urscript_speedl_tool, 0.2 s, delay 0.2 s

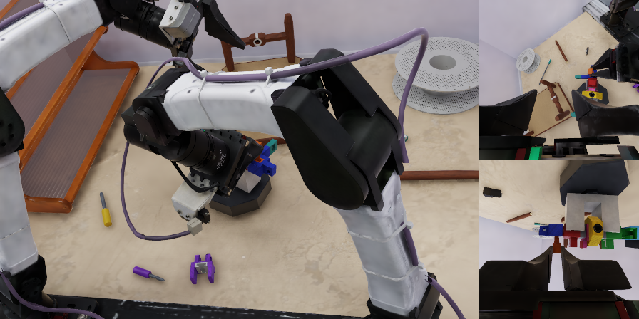R -66 541 521, 36 85 40, -79 5 61, 17. L -85 435 635, 88 39 -27, -44 43 -79, 77. Camera 701, -12 73 68, 99 16 0

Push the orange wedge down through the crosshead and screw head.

speedl(in_tool([0.014, -0.003, 0.017, -0.01, -0.02, -0.02]), a=5) # right
rq_move(250) # right
speedl(in_tool([0.000, 0.000, 0.000, 0.00, 0.00, 0.00]), a=5) # left
rq_move(33) # left
